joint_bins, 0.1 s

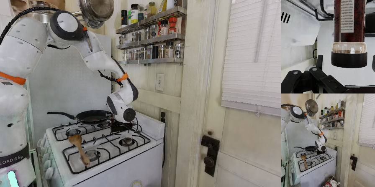R joints 20 28 -22 -131 100 102 -155, 539 208 141, 24 93 -28, -97 25 0, 73. Camera 76 -645 464, 63 75 -17, 77 -64 3

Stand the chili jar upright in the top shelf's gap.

128 128 128 128 128 128 128 213
